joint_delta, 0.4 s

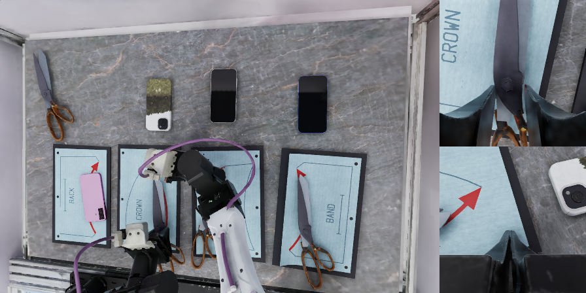R joints 32 127 73 22 -38 -21, 404 64 25, 24 88 -40, 96 -27 -1, 0. L joints -63 90 48 -35 -39 -67, 199 90 37, 64 12 -76, 16 -99 -3, 31. Camera 456 -199 681, -3 19 -98, 1 -98 -19

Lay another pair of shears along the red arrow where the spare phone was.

R501501501488506498500 L501501507507473490482
